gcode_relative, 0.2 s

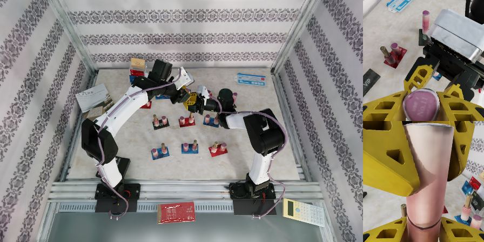R 368 -9 194, 22 98 -1, 98 -22 0, 24. L 369 -12 251, 30 -70 -65, -91 -40 1, 24. Camera -174 0 957, 50 1 -87, 0 -100 -2

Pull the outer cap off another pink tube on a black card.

T1 G91 G1 X-0.9 Y-0.1 Z-8.4 A-0.5 B1.5 C0.0 S0.0
T2 G91 G1 X0.1 Y1.0 Z4.8 A-0.5 B-0.6 C0.0 S0.0
